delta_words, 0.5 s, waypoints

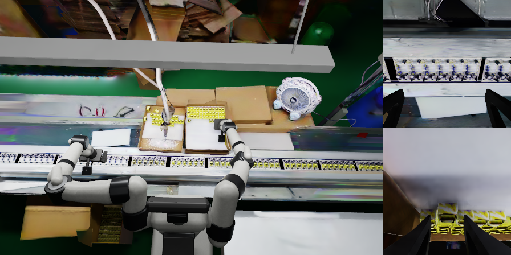R 214 1264 731, 1 81 59, -100 0 1, 36. L -497 1169 430, -1 100 0, -100 -1 2, 89. Camera 1288, 2 88 48, 100 -2 0

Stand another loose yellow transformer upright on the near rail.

R left 1 up 4 near 1 tipaway 1 close 27 L right 0 tipaway 0
